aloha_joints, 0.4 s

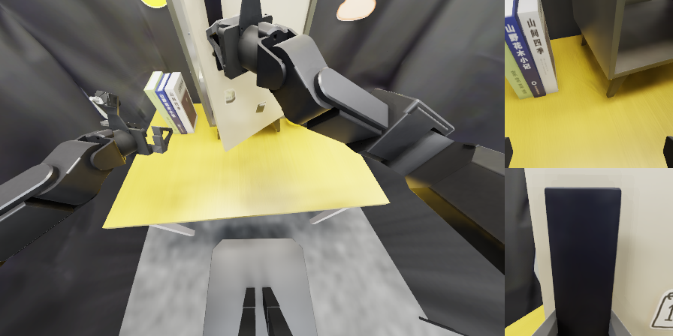R joints -61 16 65 -116 -47 -41 33, 577 87 502, 72 69 1, 69 -72 -1, 28. L joints 7 -63 -24 125 57 31 -30, 532 312 308, 89 -16 -43, -18 -98 -1, 99. Torso joints 40. Base. Camera 220 26 601, 51 0 -86, -2 -100 -1
[0.123, -1.100, -0.423, 2.190, 0.987, 0.550, -0.521, 0.99, -1.068, 0.276, 1.142, -2.026, -0.812, -0.716, 0.580, 0.28, 0.040, 0.000, 0.000, 0.000]

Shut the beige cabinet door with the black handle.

[0.123, -1.102, -0.416, 2.190, 0.988, 0.547, -0.521, 1.00, -1.107, 0.151, 1.177, -1.862, -0.755, -0.784, 0.576, 0.00, 0.040, 0.000, 0.000, -0.001]
